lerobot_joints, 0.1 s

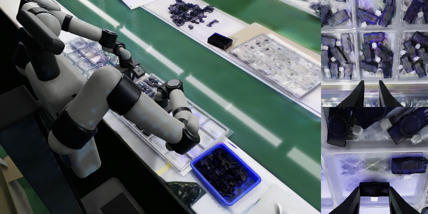R joints -39 30 -63 -99 -55 -34 -75, 370 -6 34, 2 2 -100, -2 100 1, 31. L joints -48 71 -67 -125 1 40 -54, 359 202 108, 0 -14 -99, -100 -2 0, 16. Camera -160 -621 981, 44 51 -74, 76 -65 0
{"right_j1.pos": -38.7, "right_j2.pos": 29.6, "right_j3.pos": -62.9, "right_j4.pos": -98.6, "right_j5.pos": -54.9, "right_j6.pos": -33.8, "right_j7.pos": -74.6, "right_grip.pos": 35, "left_j1.pos": -48.0, "left_j2.pos": 71.2, "left_j3.pos": -66.5, "left_j4.pos": -124.9, "left_j5.pos": 0.8, "left_j6.pos": 39.8, "left_j7.pos": -53.9, "left_grip.pos": 18}

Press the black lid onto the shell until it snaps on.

{"right_j1.pos": -39.3, "right_j2.pos": 29.9, "right_j3.pos": -63.0, "right_j4.pos": -99.3, "right_j5.pos": -54.4, "right_j6.pos": -33.3, "right_j7.pos": -75.7, "right_grip.pos": 22, "left_j1.pos": -48.0, "left_j2.pos": 71.2, "left_j3.pos": -66.5, "left_j4.pos": -124.9, "left_j5.pos": 0.8, "left_j6.pos": 39.8, "left_j7.pos": -53.9, "left_grip.pos": 20}
